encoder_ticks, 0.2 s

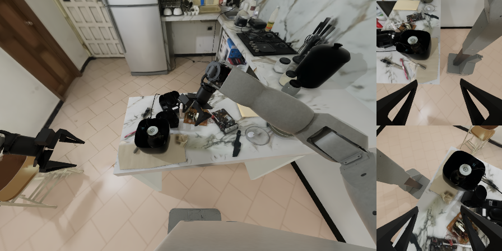R joints -61 -30 64 96 -6 -24 88, 510 55 286, -32 45 -84, 81 59 1, 89. L joints -45 59 48 -111 23 8 91, 336 475 290, 9 -70 -71, -99 -14 0, 89. Torso joints -39. Base. Head 0 56. Camera 161 62 734, 56 1 -83, 1 -100 0
1359,1704,2777,3136,1977,1780,3050,89,1542,2714,2592,789,2315,2134,3089,89,-39,0,0,2048,2048,2686

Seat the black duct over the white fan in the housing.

1359,1705,2777,3136,1977,1780,3050,89,1542,2714,2592,789,2315,2134,3089,89,-39,9,2,2046,2048,2686
